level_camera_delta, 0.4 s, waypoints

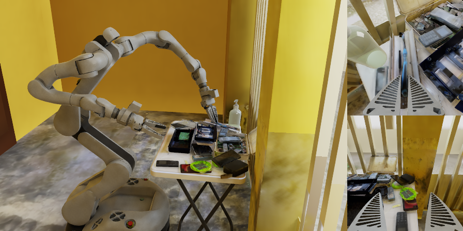R -56 647 1526, 92 38 -8, -9 1 -100, 119. L 278 785 2043, 33 89 -32, -70 0 -71, 15. Camera 843, 0 34 94, 100 0 0

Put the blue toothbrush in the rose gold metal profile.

L501510500500501499511
